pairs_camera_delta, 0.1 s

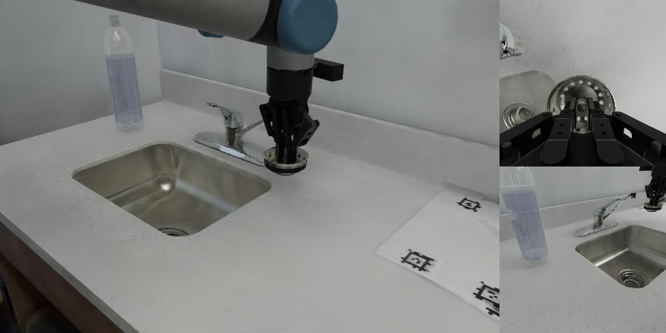R 64 -23 745, -1 90 43, 60 35 -72, 12. Camera 404, 0 -90 -44

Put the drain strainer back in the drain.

position x=-102 y=-1 z=+38 rotation rx=+0.0 ry=-4.9 rz=-2.3 grip=-12
